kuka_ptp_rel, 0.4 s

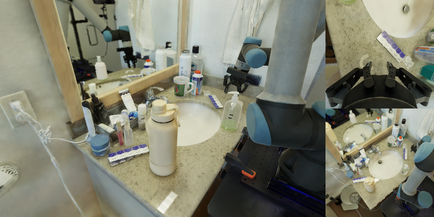R joints -244 -72 123 -145 -81 210, 373 -366 59, 16 1 -99, 99 -5 16, 50. Camera 121 582 499, 53 -67 -51, -79 -62 0

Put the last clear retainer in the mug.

PTP_REL {A1 6.79, A2 2.82, A3 -6.78, A4 11.30, A5 -13.70, A6 -18.66}
GRIP(45.6)
